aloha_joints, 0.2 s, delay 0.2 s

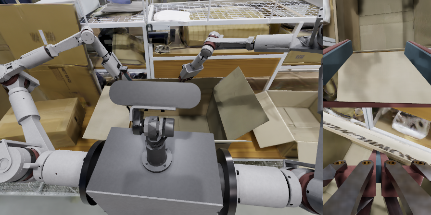R joints 34 82 -28 -81 105 49 43, 646 -54 420, 49 28 -83, 48 -88 -1, 0. L joints -26 51 0 -97 -119 81 29, 560 222 442, 10 -38 -92, -100 -1 -10, 77. Torso joints 631. Base. Head 0 47. Camera -130 -42 981, 71 10 -70, 11 -99 -3
[-0.462, 0.890, 0.005, -1.696, -2.071, 1.418, 0.512, 0.99, 0.595, 1.435, -0.486, -1.419, 1.834, 0.848, 0.747, 0.00, 0.631, 0.000, 0.000, 0.000, 0.000, 0.819]

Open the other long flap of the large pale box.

[-0.462, 0.890, 0.005, -1.696, -2.071, 1.418, 0.512, 1.00, 0.591, 1.411, -0.483, -1.398, 1.824, 0.838, 0.720, 0.00, 0.631, 0.000, 0.000, 0.000, 0.000, 0.817]
